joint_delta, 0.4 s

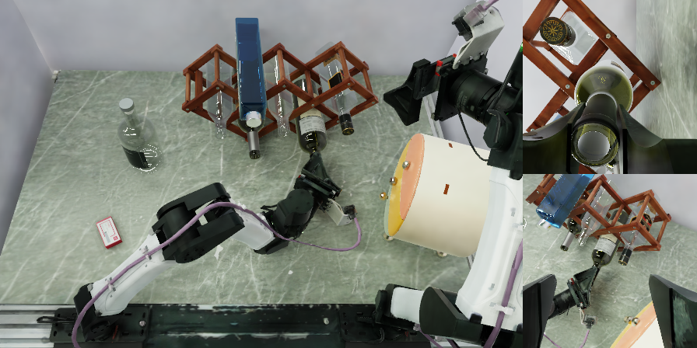R joints -13 72 110 -63 -38 -16, 287 -271 453, 83 45 -32, 47 -88 -1, 86. L joints -65 141 78 61 -29 92, 367 -173 92, 83 -56 -3, 0 5 -100, 28. Camera -180 -4 949, 51 -3 -86, -1 -100 3

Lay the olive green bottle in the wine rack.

R500500500500500500501 L510507511484511501472
